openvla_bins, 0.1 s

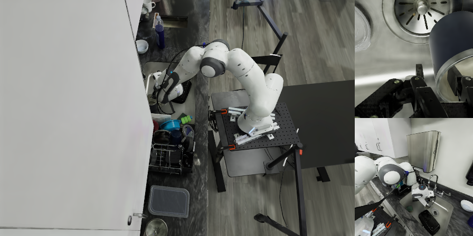R -176 -165 1651, -40 31 86, -28 85 -44, 35. Camera 1489, 0 -45 -89

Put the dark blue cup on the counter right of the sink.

128 128 128 128 128 128 91
